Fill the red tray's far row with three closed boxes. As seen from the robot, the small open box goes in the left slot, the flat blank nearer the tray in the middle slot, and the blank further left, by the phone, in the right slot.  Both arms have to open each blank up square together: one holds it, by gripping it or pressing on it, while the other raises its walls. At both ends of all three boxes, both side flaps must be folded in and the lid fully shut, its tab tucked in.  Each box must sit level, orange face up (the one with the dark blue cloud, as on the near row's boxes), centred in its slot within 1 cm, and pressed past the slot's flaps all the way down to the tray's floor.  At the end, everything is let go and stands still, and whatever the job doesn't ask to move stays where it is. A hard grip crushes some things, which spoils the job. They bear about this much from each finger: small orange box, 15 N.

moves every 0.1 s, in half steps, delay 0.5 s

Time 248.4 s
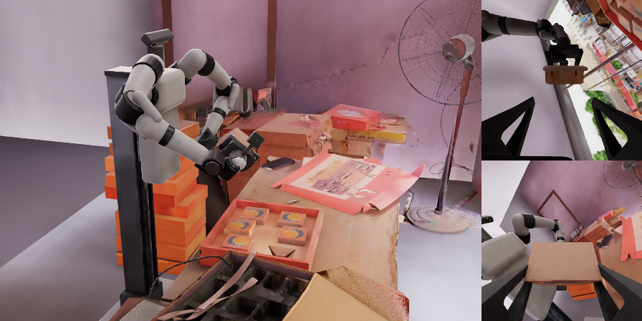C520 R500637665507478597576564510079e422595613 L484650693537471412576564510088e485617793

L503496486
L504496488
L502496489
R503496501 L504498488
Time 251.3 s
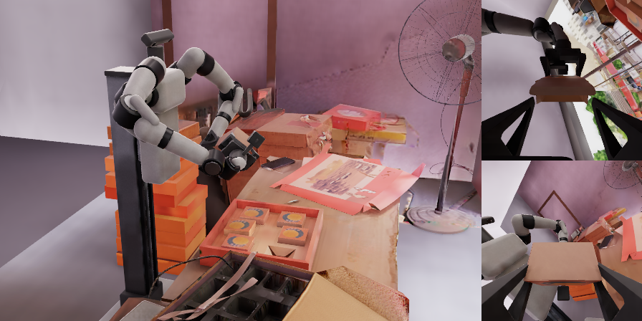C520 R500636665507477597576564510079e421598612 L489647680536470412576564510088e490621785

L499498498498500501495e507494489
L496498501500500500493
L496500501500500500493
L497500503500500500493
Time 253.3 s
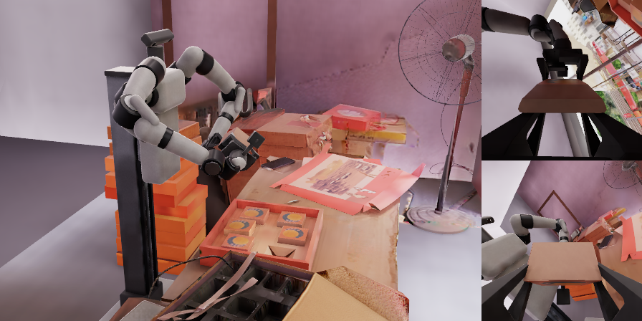C520 R500636665507477597576564510079e421598612 L491646676537470412576564510050e492621781

L509492484
L511490483
L514490485
L509492490
L505494492
L501498504
L497500514
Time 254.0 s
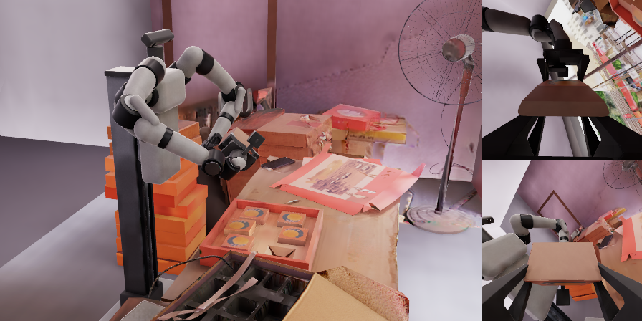C520 R500636665507477597576564510079e421598612 L492645674537470412576564510049e492621781

L491504522
L489508527
L487510528
L488508526
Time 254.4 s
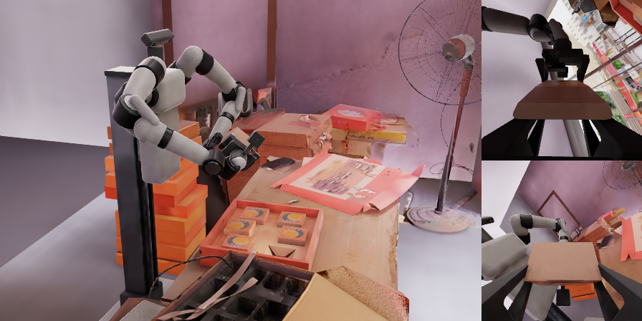C520 R500636665507477597576564510079e421597612 L492645674537470412576564510049e493620781

L485510524
L483512523
L483516523
L484516525
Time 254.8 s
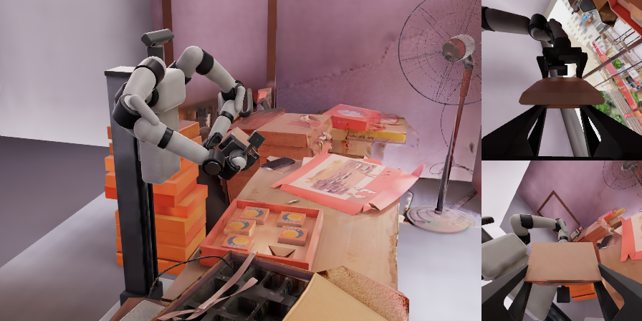C520 R500636665507477597576564510079e421597612 L491646677537470412576564510049e492620782

L484516525
L483516523
L483518523
L487514517
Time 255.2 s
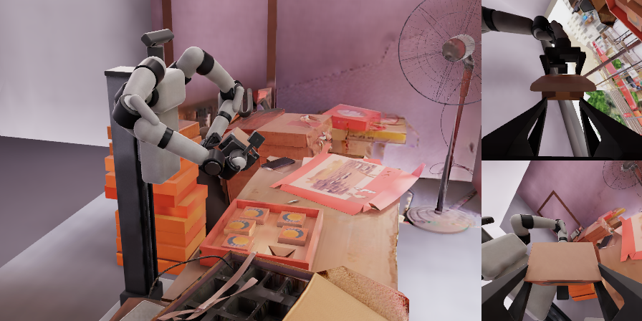C520 R500636665507477597576564510079e421597612 L489647682537470412576564510049e490620785

L486516503
L486516490e491528499
L486522484e490534495
L489522481
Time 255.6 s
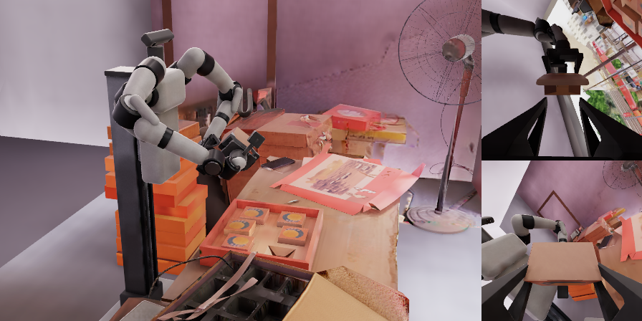C520 R500636665507477597576564510079e421597612 L486650686537470412576564510049e489621786

L497512480
L510496475
L515492478
L516490479
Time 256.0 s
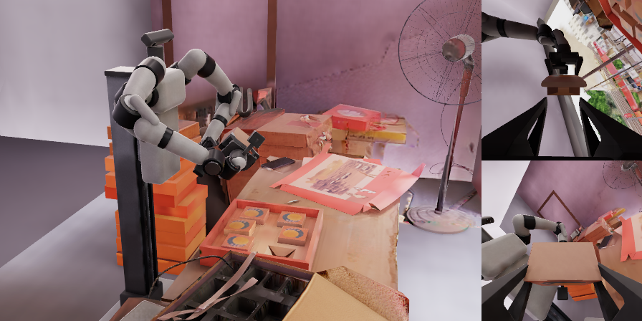C520 R500636665507477597576564510079e421597612 L483653687536469412577564509049e487624787

L517490483
L518490485
L516492486
L517490488
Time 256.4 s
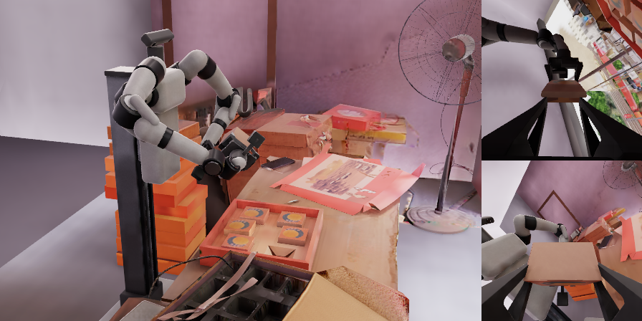C520 R500636665507477597576564510079e421597612 L482655683536469412576564509049e487627785

L513492489
L500508494
L492520495
L488522496
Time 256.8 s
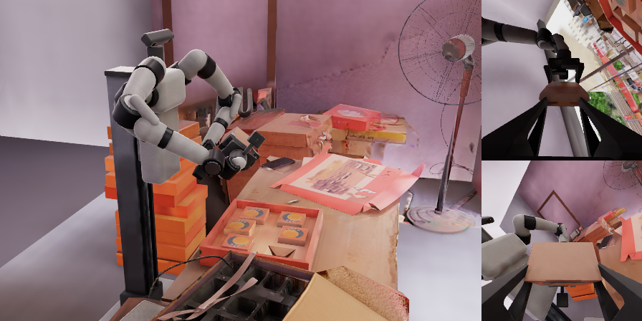C520 R500636665507477597576564510079e421597612 L484653681536470412576564509049e488627784

L491516488
L496512478
L498512471
L496512472e504518471
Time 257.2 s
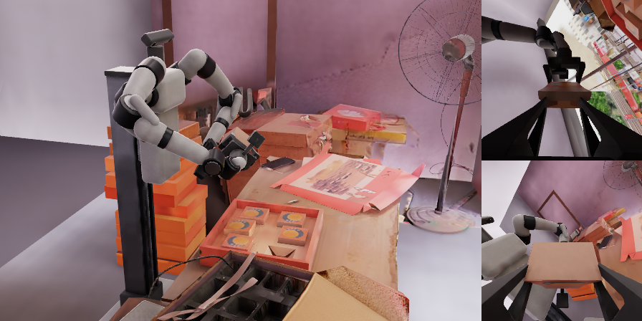C520 R500636665507477597576564510079e421597612 L484653679536469412577564509049e489627783

L498510482e505510477
L504494488
L515486488
L519482500
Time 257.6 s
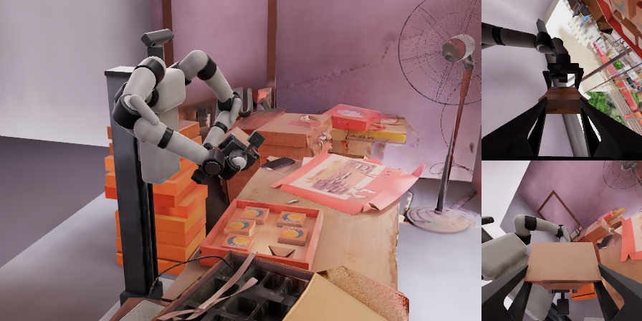C520 R500636665507477597576564510079e421597612 L482656676536469412576564509049e488631780

L519484510
L512492510
L509492512
L512486515
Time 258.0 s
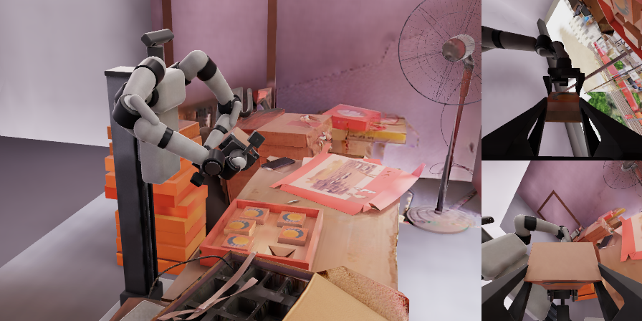C520 R500636665507477597576564510079e421597612 L482656673536469412577564509049e488633777

L514484516
L515484514
L515482512
L514484510
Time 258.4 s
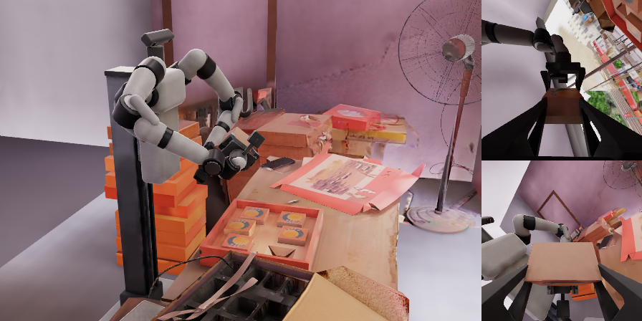C520 R500636665507477597576564510079e421597612 L485653674537469412576564510049e490629778

L510488505
L509492501
L505496502
L504498505
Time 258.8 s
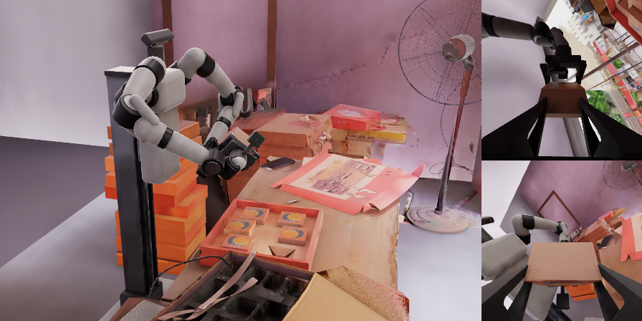C520 R500636665507477597576564510079e421597612 L487650676537469412576564510049e491625781

L501500515
L498500524
L498502530
L501500527
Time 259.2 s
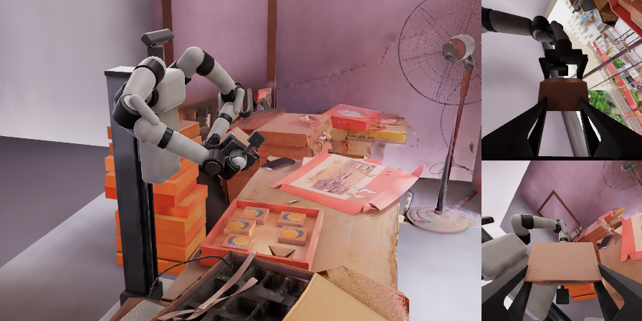C520 R500636665507477597576564510079e421597612 L490646677537469412576564510049e491621782

L507492525
L509488524
L511486526
L511488526
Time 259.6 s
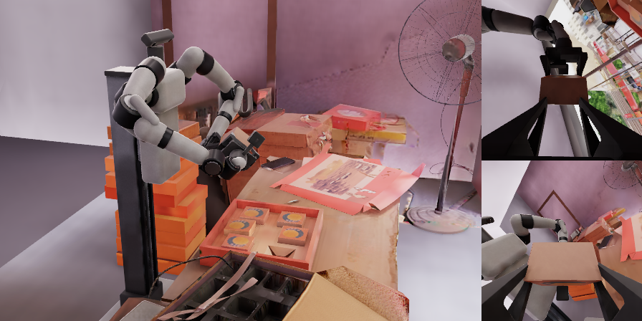C520 R500636665507477597576564510079e421597612 L490646680536470412576564509049e491619785

L506492517
L510490503
L515484495
L519478495
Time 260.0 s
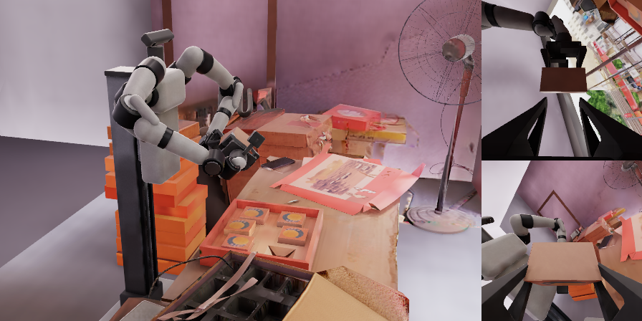C520 R500636665507477597576564510079e421597612 L491644685537469412576564509049e489616788

L516486496e494494513
L510490488e498504505
L508494480
L509494473
